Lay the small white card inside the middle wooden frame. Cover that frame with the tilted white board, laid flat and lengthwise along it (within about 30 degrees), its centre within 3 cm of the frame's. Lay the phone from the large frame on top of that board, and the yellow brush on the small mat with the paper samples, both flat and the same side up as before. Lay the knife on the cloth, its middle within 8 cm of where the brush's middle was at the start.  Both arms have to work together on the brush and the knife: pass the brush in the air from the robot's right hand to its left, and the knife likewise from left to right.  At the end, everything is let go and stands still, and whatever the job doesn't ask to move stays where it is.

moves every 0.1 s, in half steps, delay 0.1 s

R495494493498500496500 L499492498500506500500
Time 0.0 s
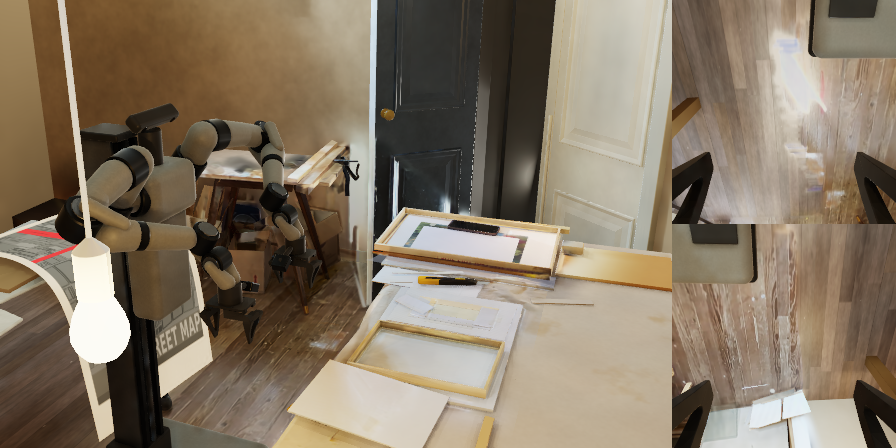C520 R439719655501600500593499464089e367631624 L472721738500600500407500538089e444633809

R487490490500500494500 L498486494500510500500
R475476476496500484500 L501466491500522496500
R465468467494500481500e424430527 L498452486500532496500
R457462457494500479500e411420541 L499440483500538496500e479438496
R462454449492502475500 L503436481501538493500e475436493
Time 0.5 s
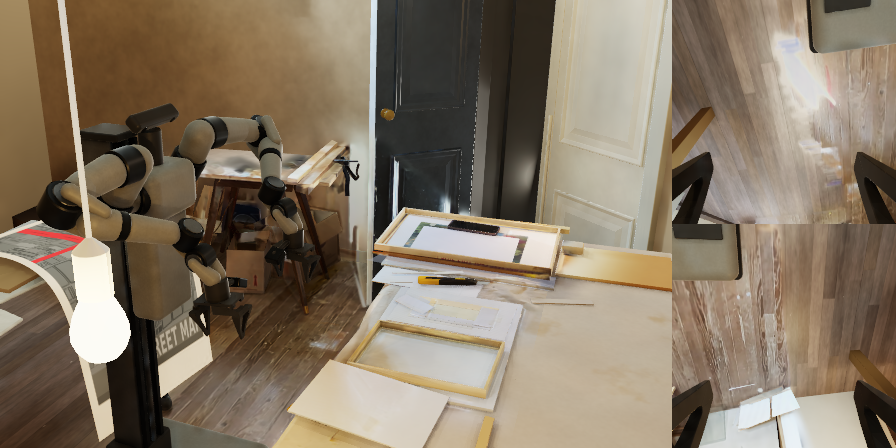C520 R432715650513599498593487465089e355622629 L470714735501600500417501556089e441627809

R466448443489502472500 L505432481501538491500
R456458455491500473500 L508430477499540492500
R457458453491502473500 L503436486501540493500
R462452449491502473500 L501434482501540493500
R462452449489500474500 L501440480501540493500e478460494
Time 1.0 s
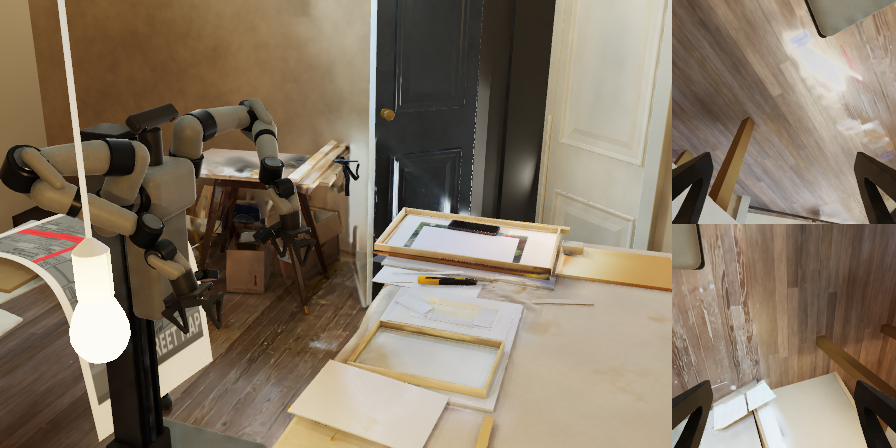C520 R424703638537593491587462467089e332610645 L470698731505600499442504581089e436616809

R458456450489500474500e415502587 L500448478501540493500e481462490
R455458449491502473500e418516585 L501460476502538495500
R464448443488502470500 L500468468500540494500
R467446445488502470500 L496480469500540496500
R455458449492502475500 L496484469502542495500
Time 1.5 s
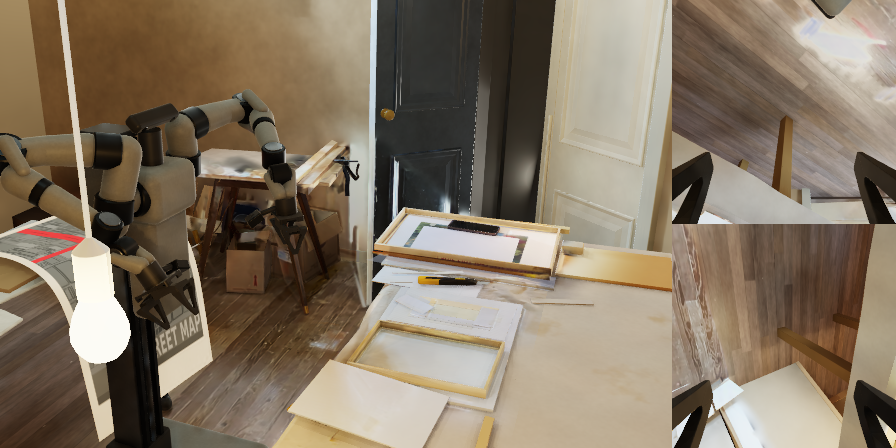C520 R414692627557581485575441471089e316610664 L469689725509600497473505596089e434611808

R454460450492502475500e458526560 L497484467502542495500e514488477
R456458451492502475500e463530552 L495488467502540495500e514488475
R460456454491502473500 L496484465500540494500
R461458458492500475500 L496482463500542494500
R469470467492500481500 L499484466500542494500
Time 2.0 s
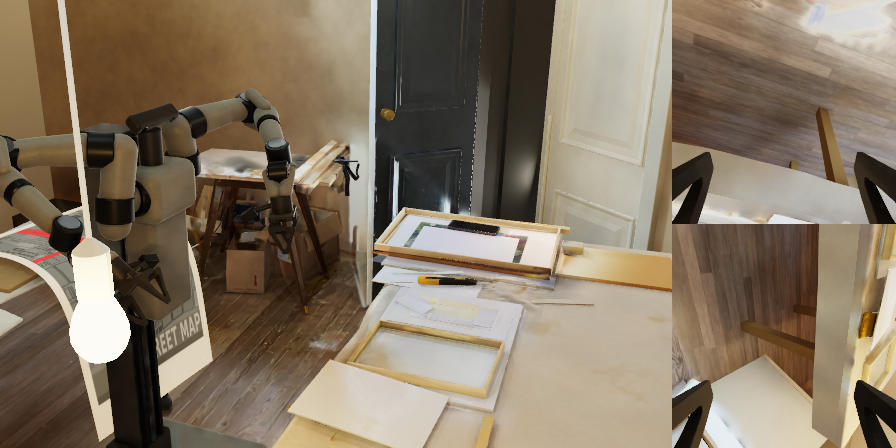C520 R404682616573566480561425475089e308613675 L468685718512599495509504600089e438610803

R479482476495500489500 L495486465500542496500
R493490492498498494500 L495488465500540496500
R497496497 L495488465500540496500
L495488465500542496500
L495488465500542496500
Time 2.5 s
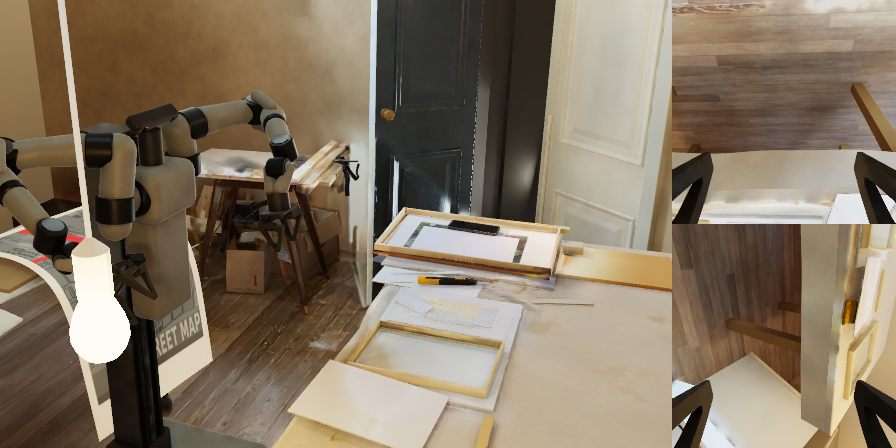C520 R401680613575562479558422476089e307615678 L467681710513599491543502590089e443611798

L493490466498540496500
L492492471499534498500
L495494476501526497500
L496494480501520497500
L495494483499518498500
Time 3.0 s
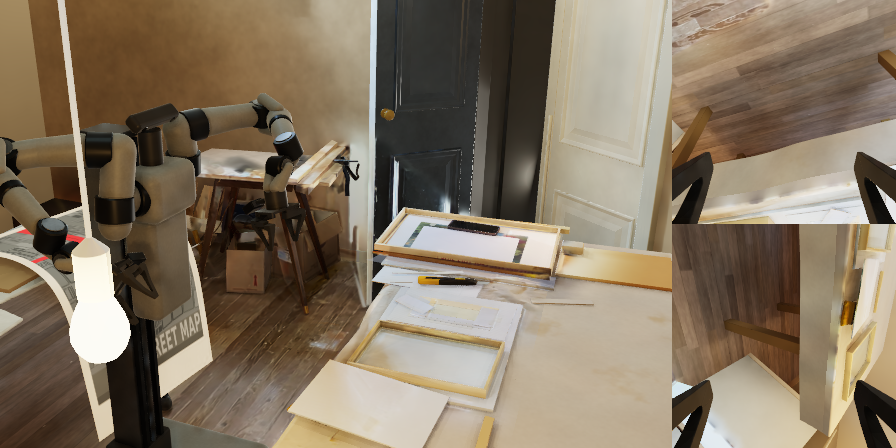C520 R402679614576562479557421476089e307615678 L466679704513598488565501576089e448612793

L498496484499516498500
L497498486500514500500
L497498488500512500500
L497496488500514500500
L497496488499514498500
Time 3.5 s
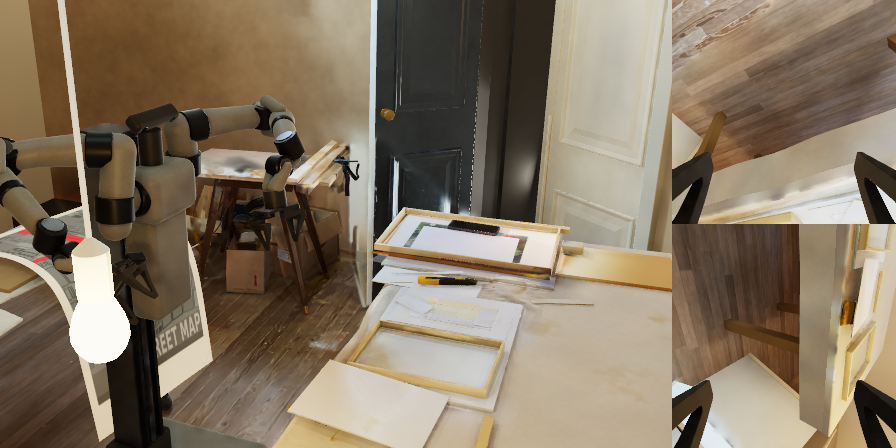C520 R401679614576562479557421476089e307615678 L466677702513598486574500568089e450613790

L498498490499510498500
L498500494
L498502496
hold
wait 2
B505500500
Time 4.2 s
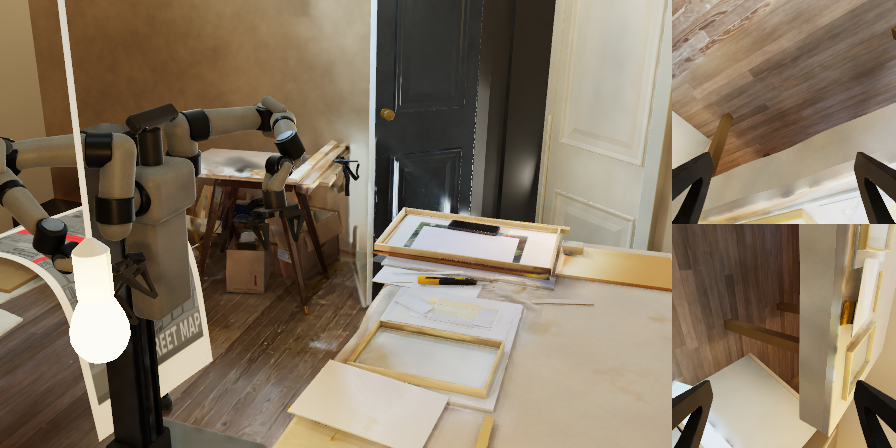C520 R401679614576562479557421476089e307615677 L466677701513598485576500565089e452614789

B510500501
B515501500
B518501500
B519501500
B519501500
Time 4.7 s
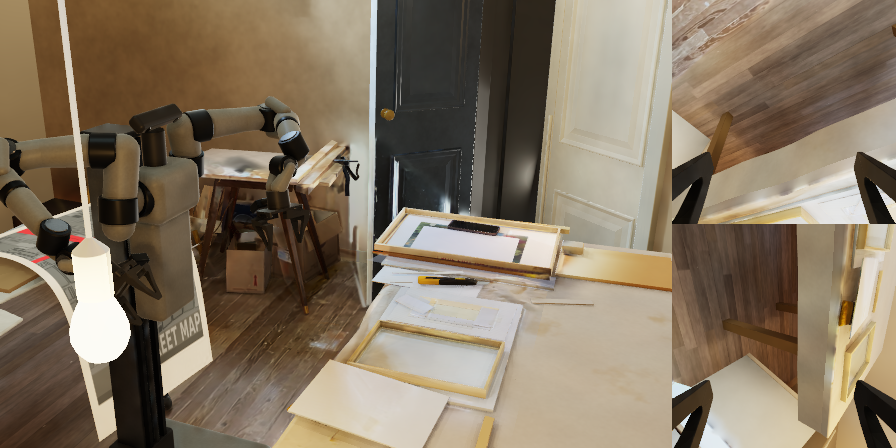C520 R405679612576562479557421476089e311615676 L469677699513598485577500564089e455614787

B519501500
B520501500
B520501500
B520502500
B520502500
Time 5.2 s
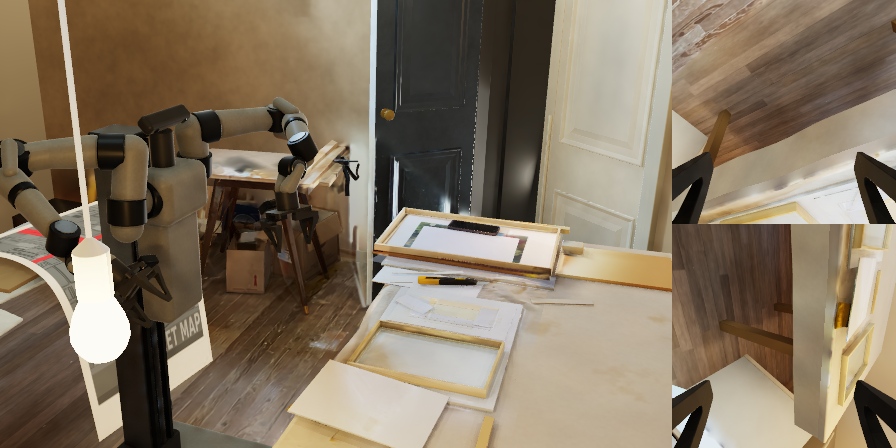C520 R411679610576562479557421476089e316615674 L475677697513598485577500564089e461614785

B519502500
B519502500
B519501500
B519501500
B520501500
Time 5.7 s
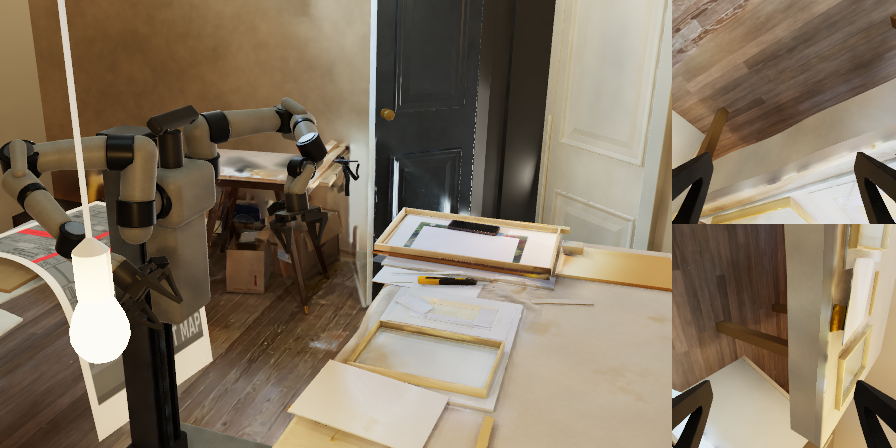C520 R416679608576562479557421476089e322615672 L481677695513598485577500564089e466614783

B520501500
B520502500
B520502500
B519502500
B519502500
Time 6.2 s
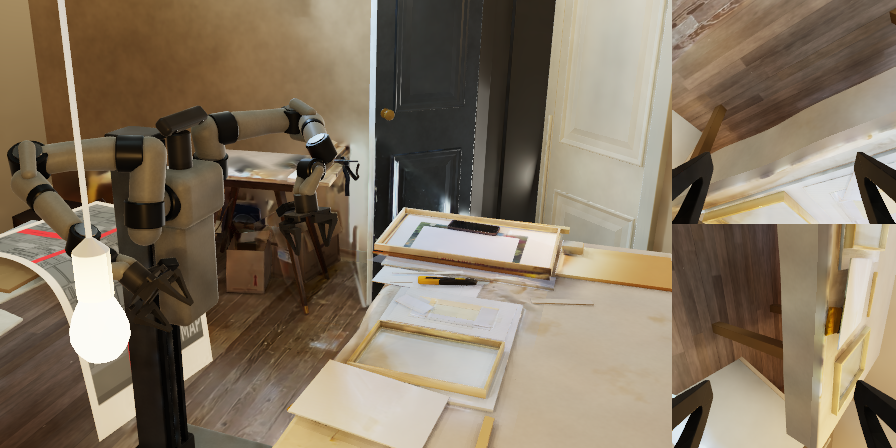C520 R422679605576562479557421476089e328615670 L487677693513598485577500564089e472614781

B519501500
B519501500
B520501500
B520502500
B520502500
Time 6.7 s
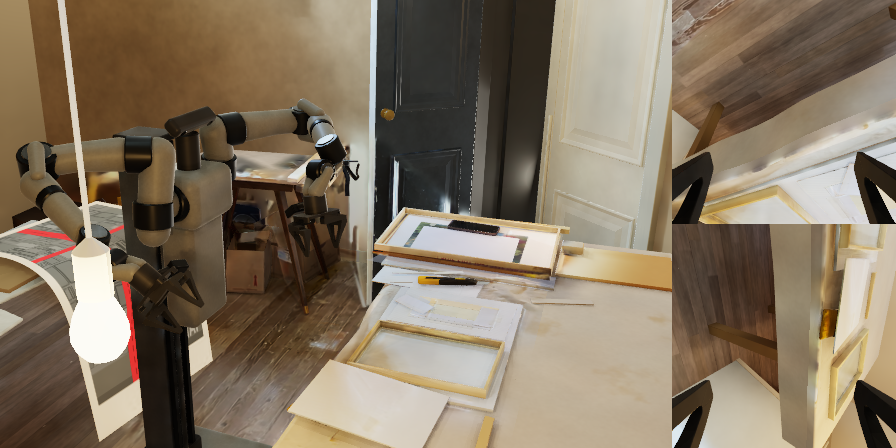C520 R428679603576562479557421476089e334615667 L493677690513598485577500564089e478614778

B520502500
B520502500
B519501500
B519501500
B519501500
